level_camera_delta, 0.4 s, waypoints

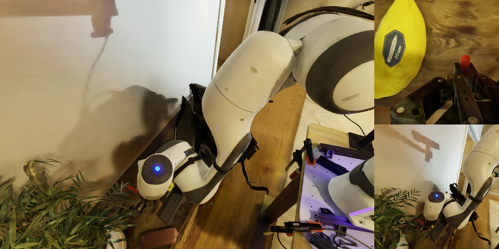R -147 705 238, -24 96 13, -48 1 -88, 11. Camera 782, 0 76 66, 100 0 0

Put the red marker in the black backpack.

R563330566509480453489
